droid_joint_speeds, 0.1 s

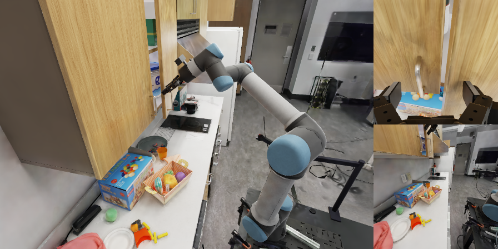R joints -219 -95 70 -108 -57 -30, 587 -132 863, 78 6 -62, 7 -100 0, 70. Camera 282 697 1168, 21 -84 -49, -97 -24 0

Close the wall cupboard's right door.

[0.06, 0.08, -0.07, -0.03, -0.04, 0.05, 0.17]
